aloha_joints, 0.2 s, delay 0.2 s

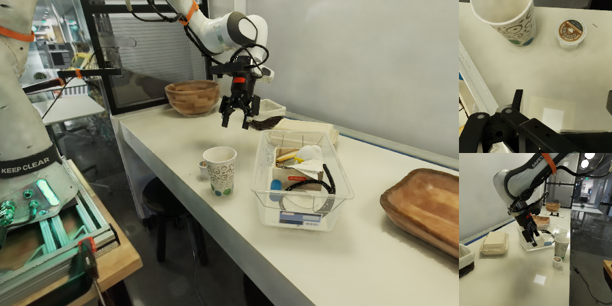R joints -16 31 5 -102 -19 104 -2, 506 -162 128, -48 -17 -86, -6 98 -16, 88. Camera 28 -699 410, 57 68 -46, 75 -66 -5
[-0.272, 0.541, 0.093, -1.776, -0.332, 1.820, -0.043, 1.00]

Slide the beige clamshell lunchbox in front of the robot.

[-0.246, 0.545, 0.051, -1.718, -0.371, 1.966, 0.130, 1.00]
